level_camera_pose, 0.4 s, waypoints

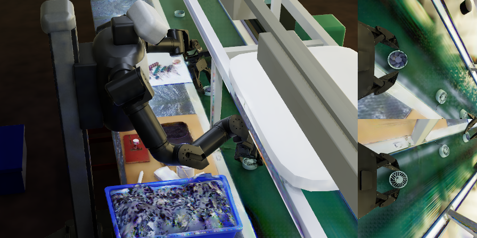R 299 1538 1954, 17 86 47, 94 0 -33, 63. L 150 1541 2547, 41 86 -28, -57 0 -82, 79. Camera 1543, 0 56 83, 100 0 0
R575884738517586547594500467063 L538885887541586472443500418079

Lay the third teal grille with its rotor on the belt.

R575885738517587547594500466080 L538885887541586472443500418054
